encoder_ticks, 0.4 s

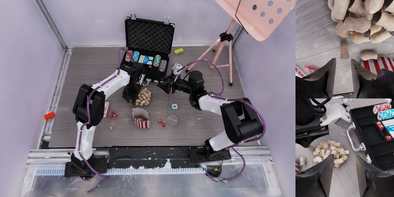R joints 14 86 34 41 -40 -6, 357 -101 165, 56 82 -14, 82 -57 -1, 38. L joints -36 124 98 -59 -1 -9, 325 66 53, 9 -4 -99, -45 -89 0, 27. Camera -154 18 955, 47 -4 -88, -10 -99 0
2209,3027,2440,2515,1590,1976,38,1637,3454,3168,1378,2032,1941,27

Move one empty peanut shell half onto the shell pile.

2209,3027,2440,2515,1590,1976,38,1636,3468,3124,1430,2035,1945,26
